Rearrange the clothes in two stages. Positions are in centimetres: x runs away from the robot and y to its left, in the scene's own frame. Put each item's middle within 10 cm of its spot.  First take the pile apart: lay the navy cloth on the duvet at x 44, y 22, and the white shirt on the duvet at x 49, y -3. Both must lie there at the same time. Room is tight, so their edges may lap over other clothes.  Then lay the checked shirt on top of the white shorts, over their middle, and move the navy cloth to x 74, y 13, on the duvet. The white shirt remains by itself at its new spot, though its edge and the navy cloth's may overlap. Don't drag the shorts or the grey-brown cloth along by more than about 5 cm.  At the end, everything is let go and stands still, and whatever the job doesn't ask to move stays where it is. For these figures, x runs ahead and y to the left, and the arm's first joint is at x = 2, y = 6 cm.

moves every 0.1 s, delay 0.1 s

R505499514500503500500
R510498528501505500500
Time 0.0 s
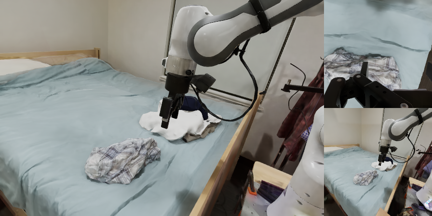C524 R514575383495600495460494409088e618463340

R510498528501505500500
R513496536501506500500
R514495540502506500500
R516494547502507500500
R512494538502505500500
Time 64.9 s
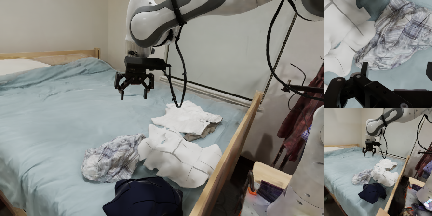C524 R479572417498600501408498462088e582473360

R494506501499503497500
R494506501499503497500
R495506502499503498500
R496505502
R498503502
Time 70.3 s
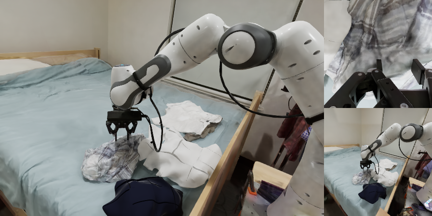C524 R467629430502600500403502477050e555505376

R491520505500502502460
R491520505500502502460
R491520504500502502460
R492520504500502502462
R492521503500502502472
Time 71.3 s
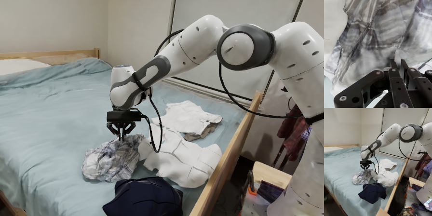C524 R466630430501600500403501478010e555506377

R494518503
R494518503
R494518503
R494518503
R494518503
R494518503
R494518503
R494518503
R494518503
R494518503
R494518503
R494511503
R494503503
R494497503
R494490503
R495481502
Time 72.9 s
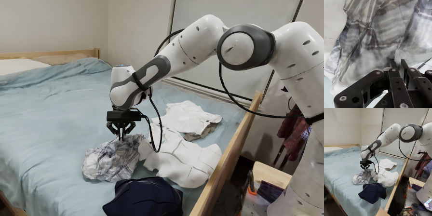C524 R466629430501600500403501478010e555505376

R496473502
R497464501
R499458500
R499453500
R500449500
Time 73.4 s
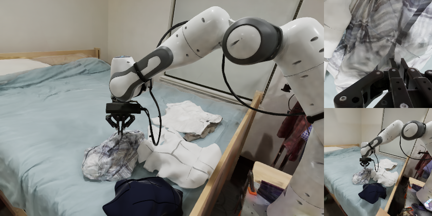C524 R464618431500600500402500478010e558500375

R500445500
R500441500
R500438500
R499436500
R498436499
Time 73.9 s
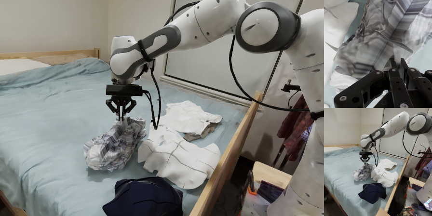C524 R465600431500600500402500478010e562493373

R497435499
R497439499
R497442500
R496447500
R496451500
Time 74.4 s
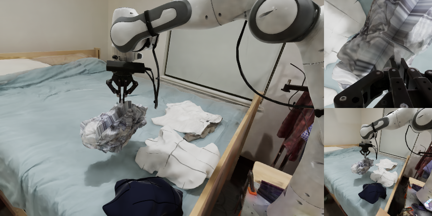C524 R465578431499600499402499478010e567487370

R495466500
R495480501
R495491501
R495496501
R495497500
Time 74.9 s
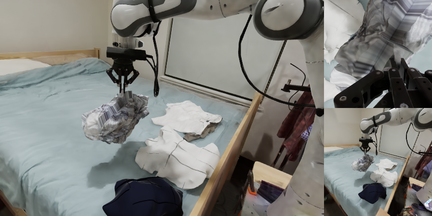C524 R466569431499600499402499478010e568486369

R494497500
R494497500
R494498501
R495500501
R497501502
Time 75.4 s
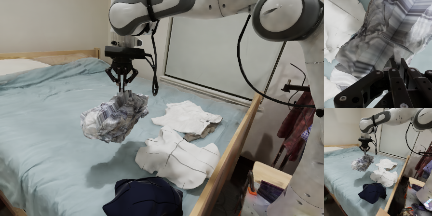C524 R465567431501600500402501479010e567486369

R498501501
hold
hold
R500499498
hold
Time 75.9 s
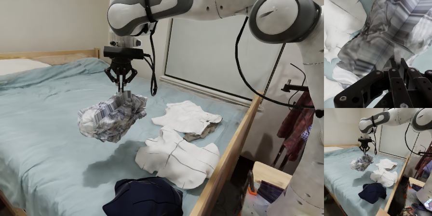C524 R464568431500600500402501480010e566487369

hold
hold
hold
hold
hold
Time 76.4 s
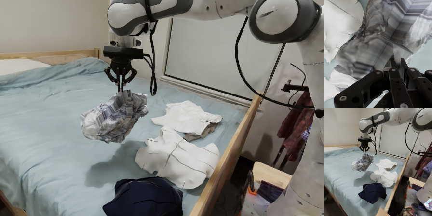C524 R464568431500600500402500480010e566487369

hold
hold
hold
hold
hold
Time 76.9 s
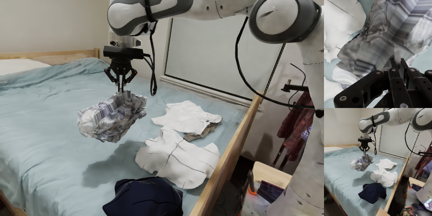C524 R464568431500600500402500480010e566487369

hold
hold
hold
hold
hold
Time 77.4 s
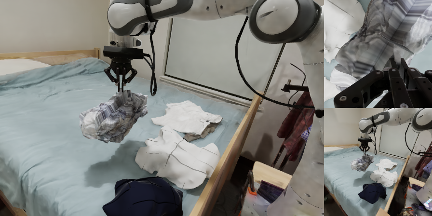C524 R464568431500600500402500480010e566487369

hold
hold
hold
hold
hold
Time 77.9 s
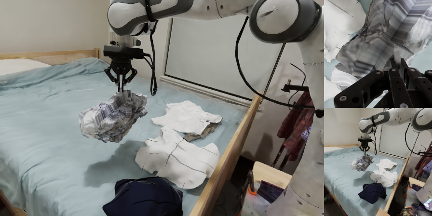C524 R464568431500600500402500480010e566487369

hold
hold
hold
hold
hold
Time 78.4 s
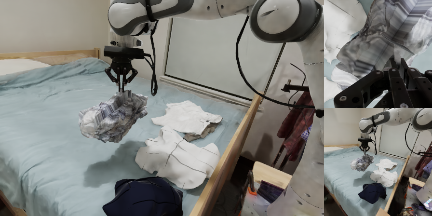C524 R464568431500600500402500480010e567487369

hold
hold
hold
hold
hold
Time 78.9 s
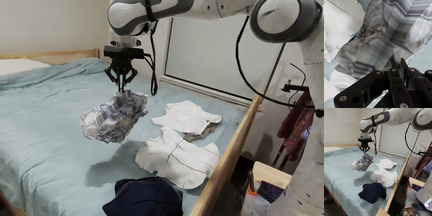C524 R464568431500600500402500480010e567487369

hold
hold
R510500511
R521500522
R521500522501500500490
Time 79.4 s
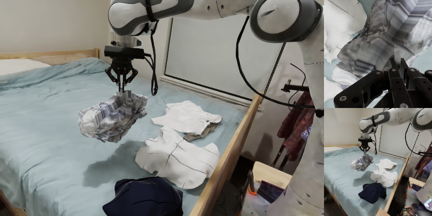C524 R466568432501600499402501479010e567487370

R526500527
R528500529502500501490
R531500532503500501490
R525500527503500501490
R527500528503500501490
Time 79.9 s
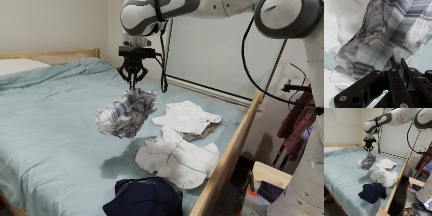C524 R475568442501600499402501479010e571485372

R528500529503500502490
R531500533503500502490
R526500528503500501490
R527500529503500501490
R527500529503500501490
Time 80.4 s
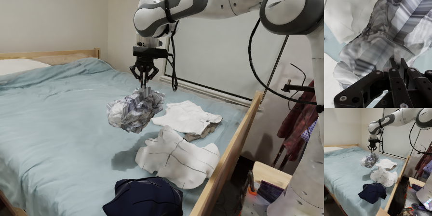C524 R486568452500600501402500480010e576482373

R530500533503499501490
R524500528503500501490
R525500530503500501490
R526500530503500502490
R529500534503500502490
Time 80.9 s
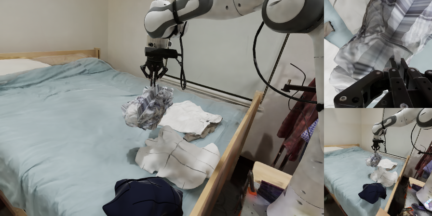C524 R498568463500600503402501479010e579481376

R524499528
R525499529
R526499530
R529499534503499501490
R523499529503500501490
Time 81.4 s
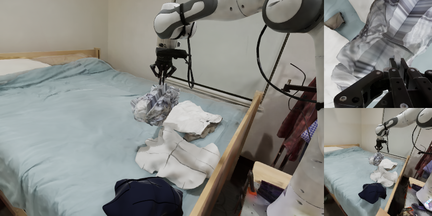C524 R509568474500600503402500479010e582481378

R524500531503500501490
R524500532503500502490
R527501536503500502490
R522501531503500501490
R523502533503500501490
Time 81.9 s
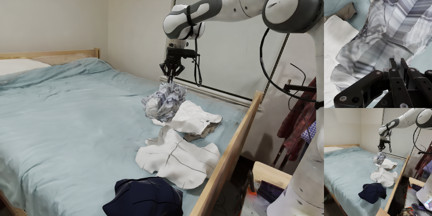C524 R520567484498600505402499479010e585481381

R523502535503500501490
R525503540503500501490
R520503536503500501490
R521502539503500500490
R521501542504499500490
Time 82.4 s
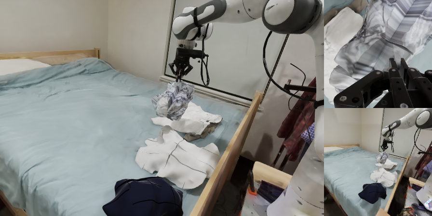C524 R531568492498600505402499480010e588481384

R523501546504499500490
R518501540504500500490
R519502542503500500490
R520502543503500500490
R524501547503500500490
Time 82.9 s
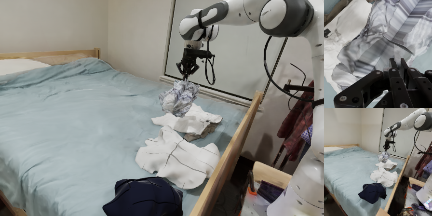C524 R541568503497600507402498479010e590484388

R520501540503500500490
R522501541
R523501541
R526501544503499499490
R520501537
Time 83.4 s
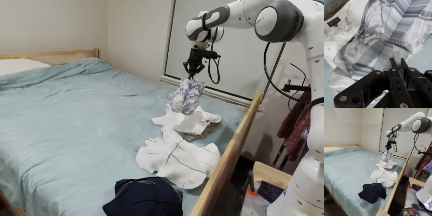C524 R551568513495599510402497480010e591487393

R521507537
R521511537
R525515540502500499490
R518513534
R514522529
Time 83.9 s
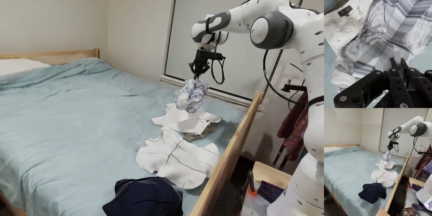C524 R562571524495599511402497480010e594493400

R509531526
R506538525
R503545523
R500549520502499499490
R497550517503499499490
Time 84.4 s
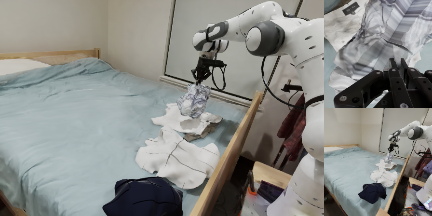C524 R566582528495599510402497480010e594498405

R496550514503499499490
R496551512503499499490
R496540510
R497538509
R497536508
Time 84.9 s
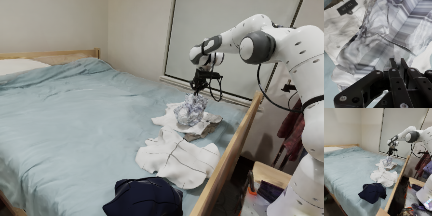C524 R566600530496599510402498480010e592505409

R497528507
R497528507
R497527507
R497527506
R496524506
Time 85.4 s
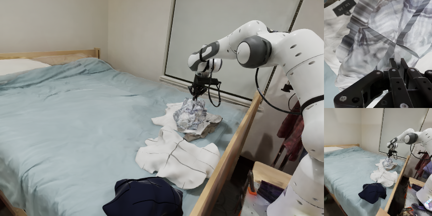C524 R566609530497599511402499479010e592509411

R496523506
R496520506
R496519506
R497518506
R497518506
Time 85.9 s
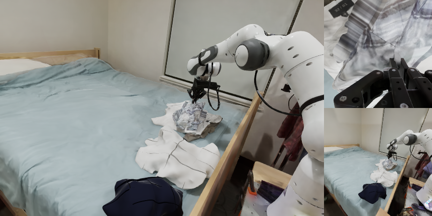C524 R566613530496599511402499480010e591511411

R496518506
R496516505
R496514505
R496512505
R496511505
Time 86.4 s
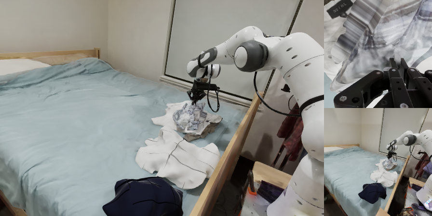C524 R566616530496599511402499480010e591512412

R496510505
R497509505
R498506505
R498503504
R498500503
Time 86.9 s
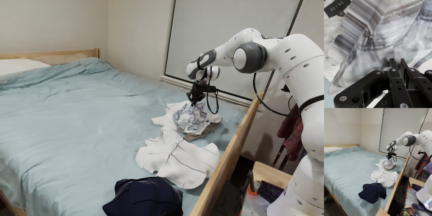C524 R566619531496599512402499479010e591513413

R499498503
R500498503
R500498502
hold
hold
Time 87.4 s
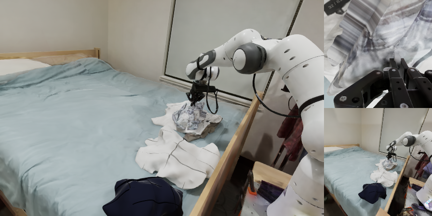C524 R565618532496599512402499479010e591514413

hold
hold
hold
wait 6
R501500499499500500530
R501500499499500500530
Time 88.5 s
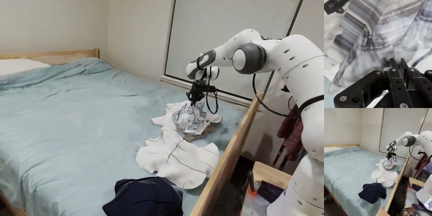C524 R565618532496599513402499479010e591514413

R501500499499500500529
R500501498499500500520
R499501498499500500511
R499501498
hold
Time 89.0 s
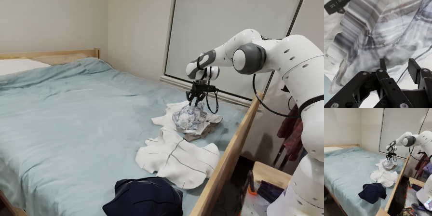C524 R565618532496599512402499479040e591514413

hold
hold
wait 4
R500485498
R501469496
R500448491500500500513
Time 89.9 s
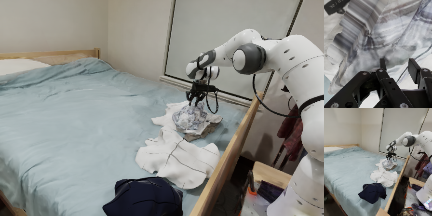C524 R565617532496599512402499479040e591513412

R500432486500500500513
R498421480500500499532
R497418473499501499523
R494428457499501498535
R492439444499501498527
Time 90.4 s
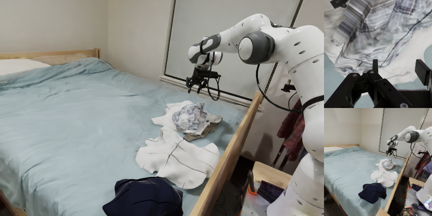C524 R562593530494599513403497477065e591503407

R492461436498502497519
R493478432498502497510
R495490432497502497500
R501497446499502497500
R501498449500503498500
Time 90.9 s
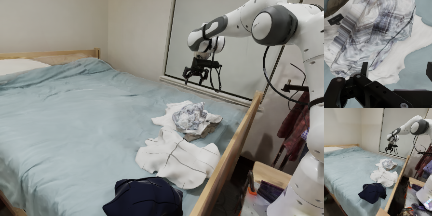C524 R554580511495599509403497476088e591487393

R499498450501503498500
R496498446502502498500
R497497454502502498500
R496496453503502498500
R496496451503502499500
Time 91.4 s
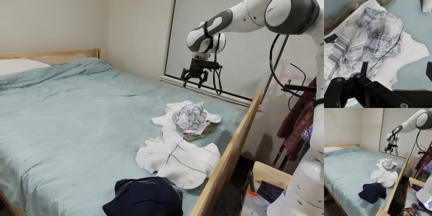C524 R551579498496600507403497477088e593480385

R495496447503502499500
R497497455
R496496453502501499500
R495496452
R493497448
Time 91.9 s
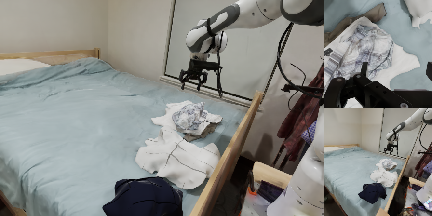C524 R546578483497600506403498477088e596474376

R494497456503501499500
R493497454503501499500
R493497452503501500500
R491497448503501500500
R494497456503501500500
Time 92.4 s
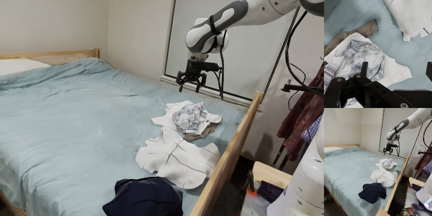C524 R541577469497600504403498477088e599470368

R493497454503501500500
R493497453503501500500
R491497449503500500500
R494498457504500500500
R494497455504500500500
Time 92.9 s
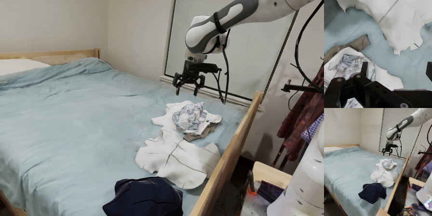C524 R536576454498600503403498477088e603467361

R494497454504501500500
R492498449503501500500
R494498458504501500500
R495498456504500500500
R495498455504500500500
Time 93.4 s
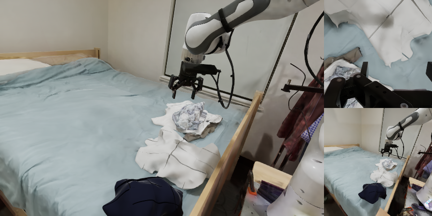C524 R531575440498600502403498477088e607465355

R493498450503501500500
R496498458503501500500
R496498457503501500500
R496498456503501499500
R495498451
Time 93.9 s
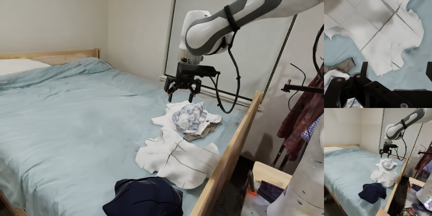C524 R527574427498600502403498477088e610464350

R497499458
R498498456
R499498454502501499500
R498498450
R500498457
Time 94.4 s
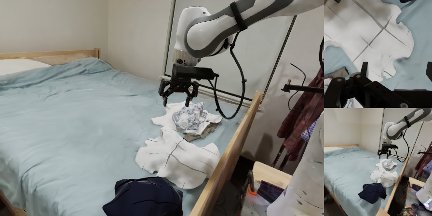C524 R521573413498600502403498476088e613464346

R499498456501501499500
R499498454
R496499450
R499500457
R499499456500501500500
